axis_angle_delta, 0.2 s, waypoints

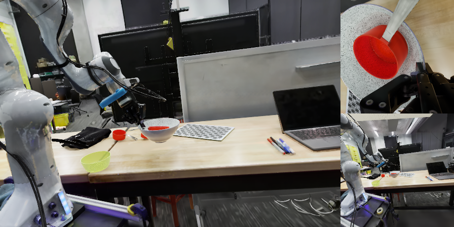R 398 -136 128, 0 -42 -91, -1 91 -42, 5. Camera -373 -599 386, 90 38 -23, 36 -93 -12

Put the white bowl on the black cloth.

position: 0.4 0.0 0.1; rotation: 0.06 -0.85 -0.53 0.4; gripper: 0.0
